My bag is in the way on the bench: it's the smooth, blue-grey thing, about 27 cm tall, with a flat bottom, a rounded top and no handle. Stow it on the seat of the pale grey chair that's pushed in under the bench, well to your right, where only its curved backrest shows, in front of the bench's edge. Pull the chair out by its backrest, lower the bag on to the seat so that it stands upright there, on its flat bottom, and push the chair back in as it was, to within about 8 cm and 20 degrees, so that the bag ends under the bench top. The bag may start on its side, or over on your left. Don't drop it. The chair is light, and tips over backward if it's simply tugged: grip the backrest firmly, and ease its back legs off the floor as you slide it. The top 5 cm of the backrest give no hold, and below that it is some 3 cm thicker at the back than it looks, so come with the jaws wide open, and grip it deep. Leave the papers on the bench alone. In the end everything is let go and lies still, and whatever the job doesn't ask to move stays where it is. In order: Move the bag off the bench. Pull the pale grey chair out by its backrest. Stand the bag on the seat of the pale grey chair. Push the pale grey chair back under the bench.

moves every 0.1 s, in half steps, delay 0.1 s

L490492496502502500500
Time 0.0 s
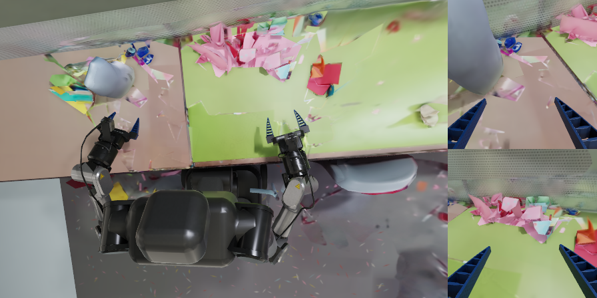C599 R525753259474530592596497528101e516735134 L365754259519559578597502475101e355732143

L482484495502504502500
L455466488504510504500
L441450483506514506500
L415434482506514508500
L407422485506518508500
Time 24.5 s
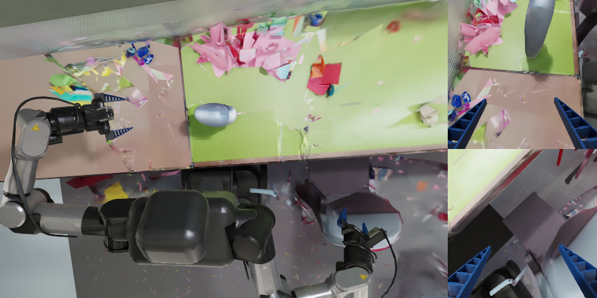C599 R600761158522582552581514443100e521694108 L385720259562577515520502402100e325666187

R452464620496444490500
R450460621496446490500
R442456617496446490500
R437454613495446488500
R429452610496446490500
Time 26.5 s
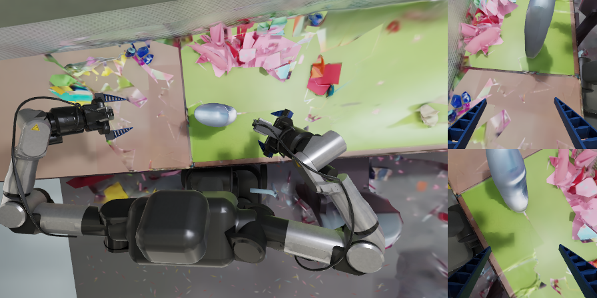C599 R506722247458588521538497592100e566660175 L385720259562577515520502402100e325666187

R406486537498466500500
R421488532498472500500
R445490525500478502500
R461492520500484502500
R479496513500492500500
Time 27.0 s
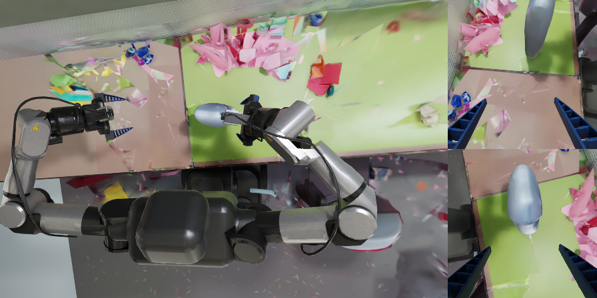C599 R486720254453588508513498599100e559652197 L385720259562577515520502402100e325666187

R488496509
R496498506
R498498506
R500498506
R500498506
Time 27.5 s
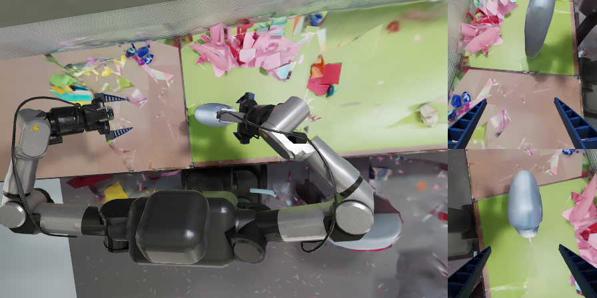C599 R483719255453588506510498599100e557651200 L385720259562577515520502402100e325666187

R500498506
R500498502
hold
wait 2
R490506502500498500500
R480514505498496500500
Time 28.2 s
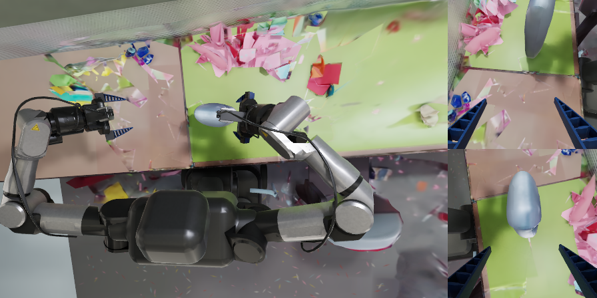C599 R483719255453588507510498599100e556651201 L385720259562577515520502402100e325666187

R458532508496492498500
R442544509496490498500
R436552505496494498500
R438552505
R442550501
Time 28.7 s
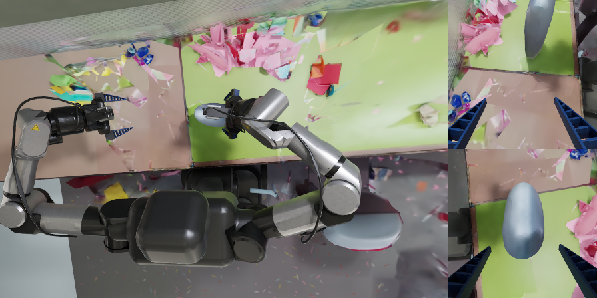C599 R470727258453588503505500600100e550650212 L385720259562577515520502402100e325666187

R446546497
R456538496
R466532496
R480522497
R490514498
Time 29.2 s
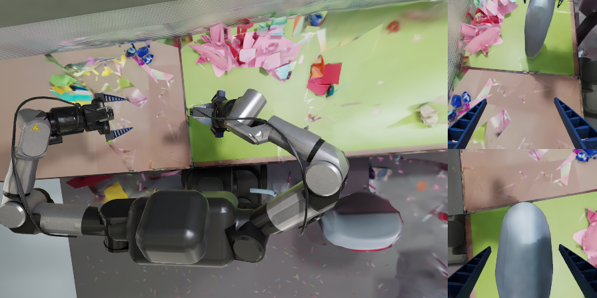C599 R459736258453588502505500600100e542651220 L385720259562577515520502402100e325666187

R496506500
hold
hold
hold
R500502500500498500460
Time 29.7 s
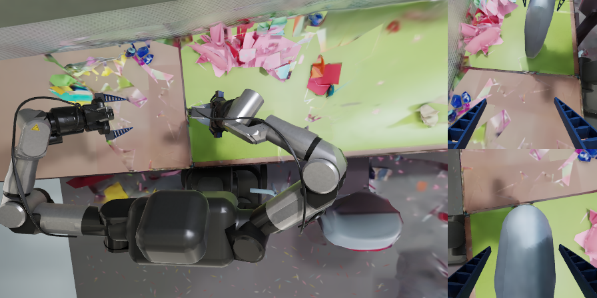C599 R458737258453588502505500600100e541652221 L385720259562577515520502402100e325666187

R500502500500498500460
R500500498500500500460
R500498498500500500460
R500498498500500500460
R500498500500500500460
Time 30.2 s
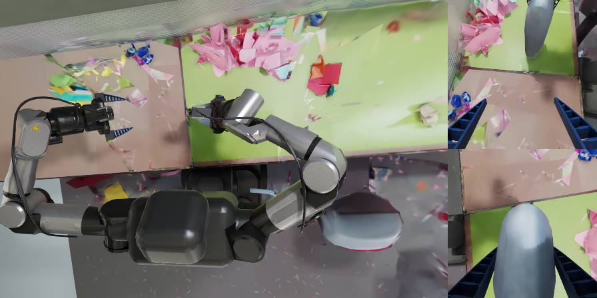C599 R458738258453588502504500600072e541652222 L385720259562577515520502402100e325666187

R500498500500500500460
hold
R500490500
R498480502
R496456504
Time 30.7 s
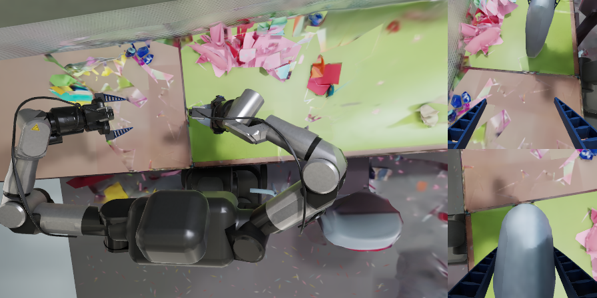C599 R459737257454589501504501600071e541651221 L385720259562577515520502402100e325666187

R496438506
R496440508
R496450508
R496472506
R496486506
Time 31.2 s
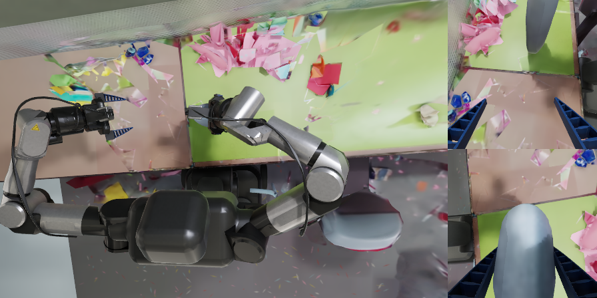C599 R458726257454589501504501600071e541648219 L385720259562577515520502402100e325666187

R498496504
R498496504
R498496504
R498496504
R498496504
R498498504
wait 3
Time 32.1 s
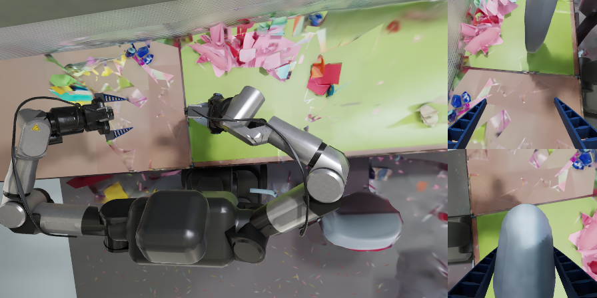C599 R458725258453588502505500600071e542648218 L385720259562577515520502402100e325666187

hold
R512498497500504500490
R526498495500508500490
R556498491500520500490
R580498488500528500490
R609496483500538500490
R627494480500546500490
